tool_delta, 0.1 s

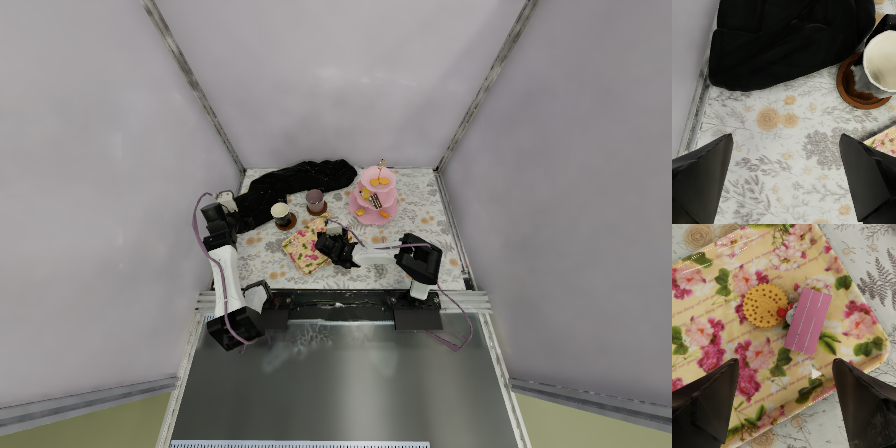R -34 877 419, -19 53 83, 98 3 21, 74. L -393 737 432, -18 59 79, 97 0 22, 83. Camera 961, -1 87 49, 100 2 0

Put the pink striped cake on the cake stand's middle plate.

R490520516482503505501 L500500500500500500501
